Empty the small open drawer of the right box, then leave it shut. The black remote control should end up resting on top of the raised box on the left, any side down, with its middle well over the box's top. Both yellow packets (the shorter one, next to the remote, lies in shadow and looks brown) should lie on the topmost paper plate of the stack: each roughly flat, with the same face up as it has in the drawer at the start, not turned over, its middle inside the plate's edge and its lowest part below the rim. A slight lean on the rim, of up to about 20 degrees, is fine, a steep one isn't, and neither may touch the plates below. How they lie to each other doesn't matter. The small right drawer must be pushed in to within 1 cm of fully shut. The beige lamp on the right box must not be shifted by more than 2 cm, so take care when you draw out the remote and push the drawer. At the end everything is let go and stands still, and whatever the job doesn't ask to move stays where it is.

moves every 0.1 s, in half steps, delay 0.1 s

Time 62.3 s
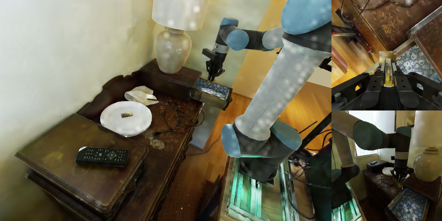C540 R577608455500600499451501587010

R248534459
R215542427
R268536434
R233546397
R302536418
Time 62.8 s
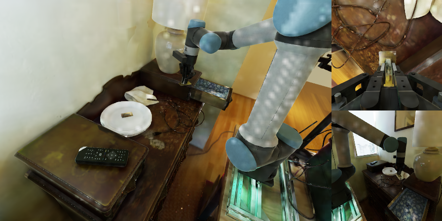C540 R539614449500600499452501588010

R270546379502502501490
R327534404
R294546361
R278554325
R319546351
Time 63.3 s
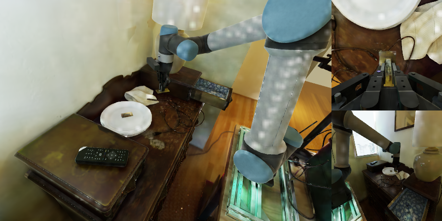C540 R509620433500600500453500588010

R316550326
R331550321
R348548326500502500490
R381540353
R419528398
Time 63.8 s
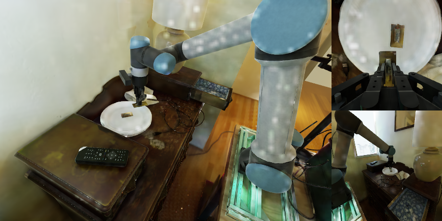C540 R482628407500600500453500588010

R451518438
R472508468
R485504483
R490502492
R494500498
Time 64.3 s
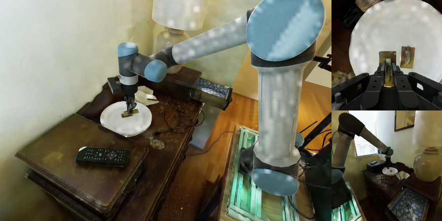C540 R474630397500600500454500589010

hold
hold
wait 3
R501530503
R501586503
R502616501
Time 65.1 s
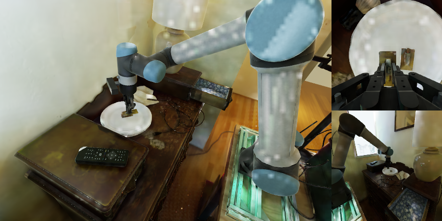C540 R473631397500600500454500589010

R504604500
R505576498
R507546498
R505524498
R505514498
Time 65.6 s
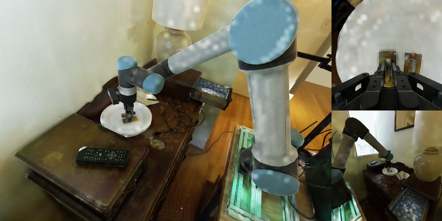C540 R473644397500600500454500589010

R504508500
R504504500
hold
hold
hold
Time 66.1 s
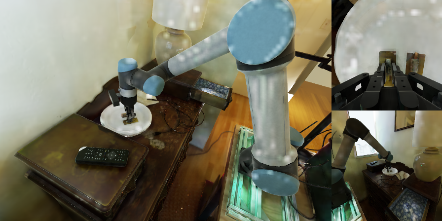C540 R474645397500600500454500589010

R500496500500500500516
R500496500500500500516
R500496500500500500516
R500496500500500500516
R497496501500500500508
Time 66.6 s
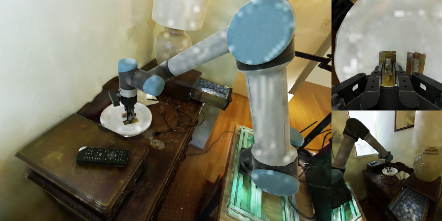C540 R474645397500600500454500589022

R497496501
R497494501
R497494503
R497496503
R497496501
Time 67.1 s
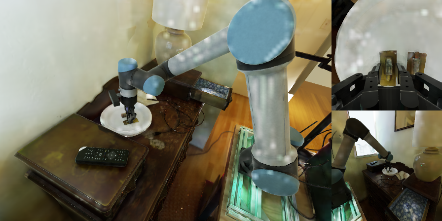C540 R474645397501600500454501589026

hold
hold
R505472498
R510446495
R539416487
R564394478
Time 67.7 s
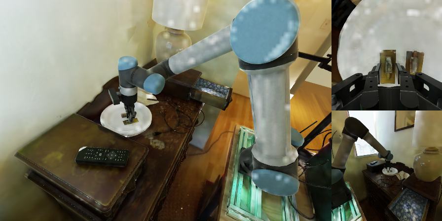C540 R474642397500600500454500589026

R589380470
R604374463
R613372458
R617372457
R617376457
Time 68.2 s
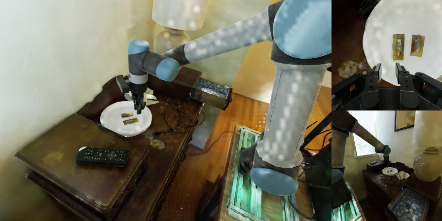C540 R486623393499600500454500589026

R615380458
R588412467
R561444476
R536472484
R521492491
